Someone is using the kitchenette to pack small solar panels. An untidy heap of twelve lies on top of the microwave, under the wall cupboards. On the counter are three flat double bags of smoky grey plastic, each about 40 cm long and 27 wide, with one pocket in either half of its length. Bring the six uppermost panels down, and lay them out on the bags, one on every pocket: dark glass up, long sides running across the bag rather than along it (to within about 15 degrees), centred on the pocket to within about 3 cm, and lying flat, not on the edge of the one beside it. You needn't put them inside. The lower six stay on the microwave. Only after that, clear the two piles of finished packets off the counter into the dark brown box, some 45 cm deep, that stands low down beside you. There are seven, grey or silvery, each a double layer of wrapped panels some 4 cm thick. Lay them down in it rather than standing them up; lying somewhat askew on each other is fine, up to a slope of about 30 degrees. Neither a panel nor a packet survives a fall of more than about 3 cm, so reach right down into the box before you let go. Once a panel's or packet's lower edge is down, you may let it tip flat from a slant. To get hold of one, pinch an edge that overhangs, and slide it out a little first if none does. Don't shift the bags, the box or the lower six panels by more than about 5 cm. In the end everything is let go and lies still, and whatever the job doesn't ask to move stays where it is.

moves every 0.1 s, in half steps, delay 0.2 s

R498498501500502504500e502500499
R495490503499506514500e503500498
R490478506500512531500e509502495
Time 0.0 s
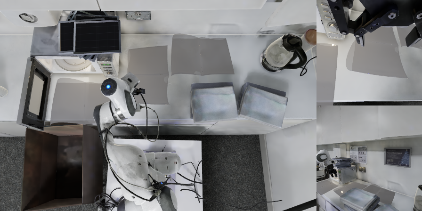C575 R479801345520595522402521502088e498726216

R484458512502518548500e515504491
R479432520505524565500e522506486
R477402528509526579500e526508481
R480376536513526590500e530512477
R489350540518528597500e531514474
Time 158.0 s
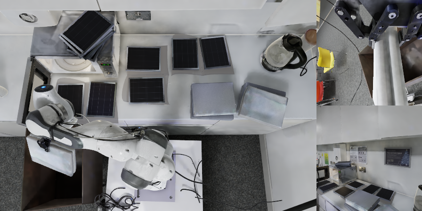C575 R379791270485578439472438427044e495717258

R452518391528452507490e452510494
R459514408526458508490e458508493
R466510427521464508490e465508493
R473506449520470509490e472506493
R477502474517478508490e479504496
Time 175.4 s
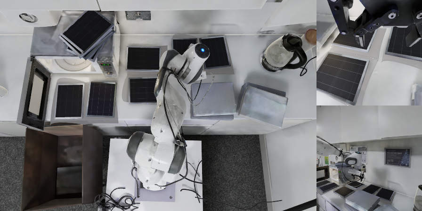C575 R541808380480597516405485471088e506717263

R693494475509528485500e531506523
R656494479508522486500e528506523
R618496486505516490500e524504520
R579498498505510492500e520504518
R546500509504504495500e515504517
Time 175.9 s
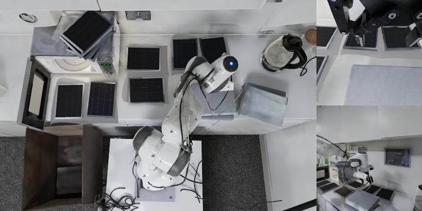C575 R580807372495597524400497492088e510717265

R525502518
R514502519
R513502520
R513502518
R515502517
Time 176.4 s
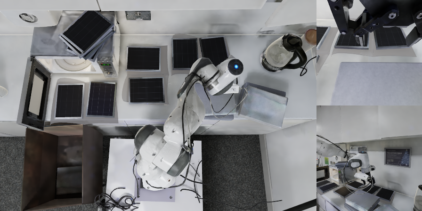C575 R586806370498597525400499495088e511717265

R514502515
R509502511
R504502507
hold
hold
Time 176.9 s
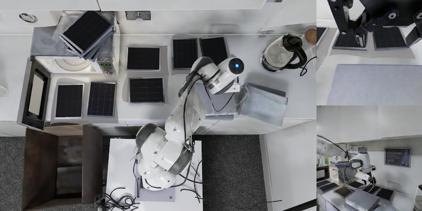C575 R588807372498597525400500495088e512717267

hold
hold
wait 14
R498532504
R499560510
R500558512
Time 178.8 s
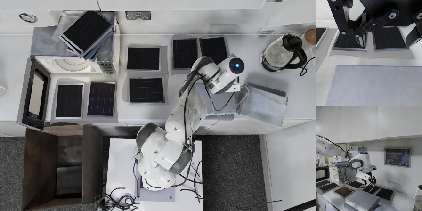C575 R588807372498597526400500495088e513718267

R502574518
R502580522
R504590521
R503594517
R503572512
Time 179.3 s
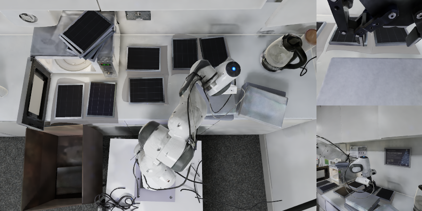C575 R588818372498597525400499495088e515718269

R504548510
R503524505
R502510499
R502504496
R503504493
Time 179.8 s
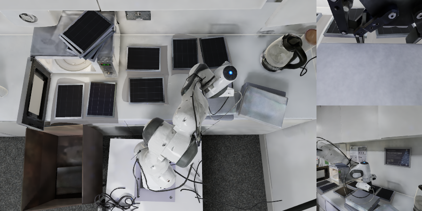C575 R588828372498597525400499495088e519720273

R504502488
R507500484
R506496480
R506494475
R506492468
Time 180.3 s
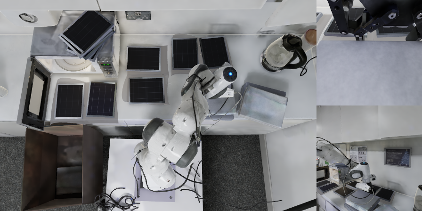C575 R588829372497597526400499495088e518719272

R507492463
R509492457
R509494454
R508494453
R507496451
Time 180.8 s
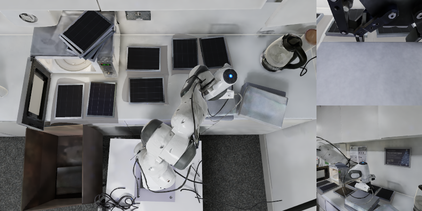C575 R588828370498596527400499495088e517719271

R506498449
R506500449
R505500447
R504502446
R504502446
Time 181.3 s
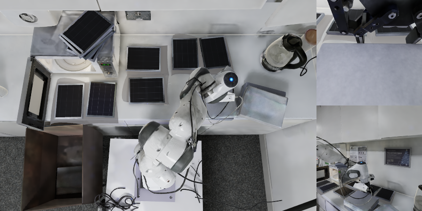C575 R588826366499596527400500495088e514718268

R503504444
R502504442495500503500
R502504442495500503500
R501506441495500503500
R501506441493500504500
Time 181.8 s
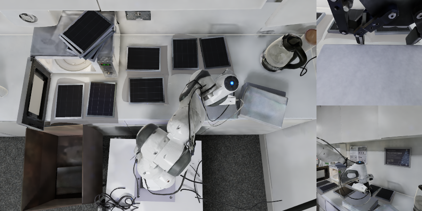C575 R589825362499596528400501495088e512717266

R501506441493500504500
R501506441493500504500
R501506441493500504500
R501506441495500503500
R500508446495500503500
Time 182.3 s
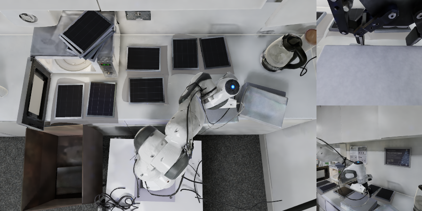C575 R589824357499596528400501496088e510717263

R499510453494500501500
R499512461492498503500
R500512465493498504500
R498506482493498504500
R498500497493500504500
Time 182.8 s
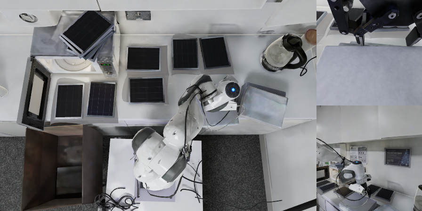C575 R589823354500596528400501496088e508717262

R499474494493500504500
R499446491493500504500
R503418456494500501500
R509398419
R511390388
R510388372
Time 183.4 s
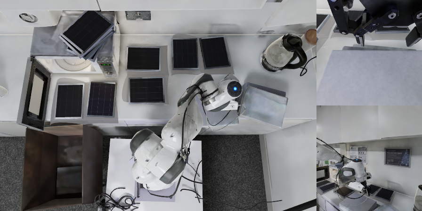C575 R588818352498596528400499495088e505716259

R507392366
R504398366
R501432403
R501464441494498499500
R501490471493498500500
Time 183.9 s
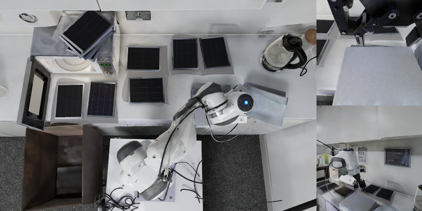C575 R590797331498596528400499496088e492717248

R502506485491498501500
R506508487491500501500
R507506489491500501500
R506504491
R507500496
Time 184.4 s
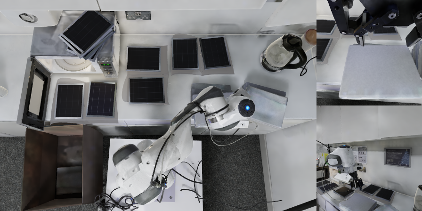C575 R589794327499596527400500495088e488718245

R506498499
R506494501
R506494501
R504494502
R504496502
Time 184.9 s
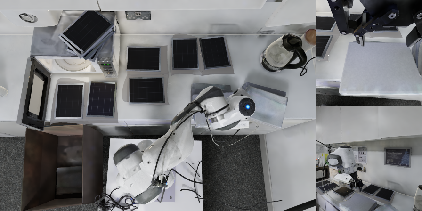C575 R590795326498597525400500495088e489718245

R501498502
hold
hold
R497508492503506505500e499500498
R496526474509522518500e500500500
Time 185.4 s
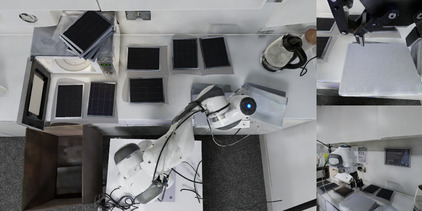C575 R590794326498597525400499496088e490718246

R492548449517546539500e504500502
R486570428531570561500e507498503
R481580416541592578500e508498502
R479574417550608589500e507498500
R480556425558616594500e503500498
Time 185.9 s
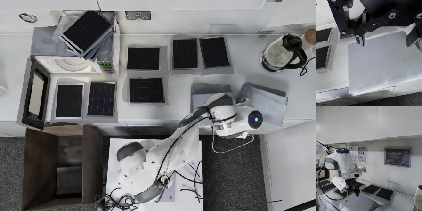C575 R590800318486593534404478520088e491718247

R489534436564616592500e500500496
R500512443564610585500e497502495
R510496452562600574500e491502494
R514488461553582559500e490502495
R510488475540558541500e487502494
